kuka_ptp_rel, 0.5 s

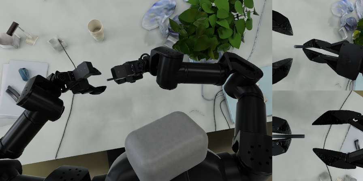R joints -62 -28 74 -116 -26 59 35, 396 101 175, 9 58 -81, 98 10 18, 9. L joints -28 65 -29 -132 29 58 -52, 385 158 215, 13 -58 -81, -98 -21 0, 57. Camera 156 48 1130, 17 -3 -98, -18 -98 0

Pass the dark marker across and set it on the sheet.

R: GRIP(0.0)
L: PTP_REL {A1 -0.84, A2 -1.87, A3 -2.26, A4 0.55, A5 -1.66, A6 0.56, A7 0.40}
L: GRIP(32.1)
